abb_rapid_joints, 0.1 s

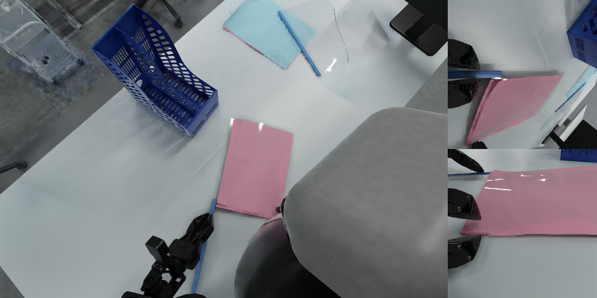R joints 68 -25 10 -133 -72 22 -9, 66 -53 19, 41 57 -71, -41 -58 -71, 22. L joints 51 70 -26 -113 54 -22 -13, 145 172 25, 46 -74 -49, -53 -67 51, 12. Camera 158 112 860, 20 -9 -98, -41 -91 0
T_ROB_R: MoveAbsJ [67.8,-24.8,10.0,-132.5,-72.1,21.8,-8.7], vmax, fine, tool0;
T_ROB_R: g_MoveTo 22.2;
T_ROB_L: MoveAbsJ [51.4,70.3,-26.2,-113.2,54.0,-22.2,-13.2], vmax, fine, tool0;
T_ROB_L: g_MoveTo 11.9;

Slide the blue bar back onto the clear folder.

T_ROB_R: g_MoveTo 22.4;
T_ROB_L: MoveAbsJ [51.7,70.3,-26.4,-113.9,53.4,-22.3,-12.5], vmax, fine, tool0;
T_ROB_L: g_MoveTo 0.0;
